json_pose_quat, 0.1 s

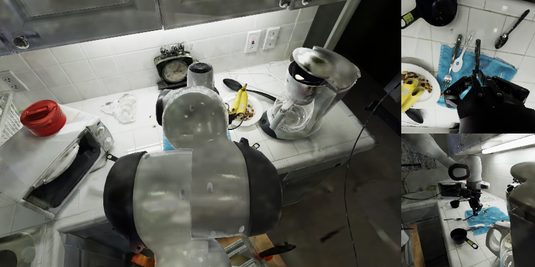R 481 -250 60, 0 0 -100, 5 100 0, 11. Camera 20 -25 817, 51 -24 -83, -46 -89 -2
{"arm": {"position": [0.481, -0.250, 0.060], "rotation": [0.002, -0.026, -1.000, -0.002], "gripper": 0.011}}

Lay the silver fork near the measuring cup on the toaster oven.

{"arm": {"position": [0.482, -0.214, 0.082], "rotation": [0.001, -0.012, -1.000, -0.001], "gripper": 0.000}}
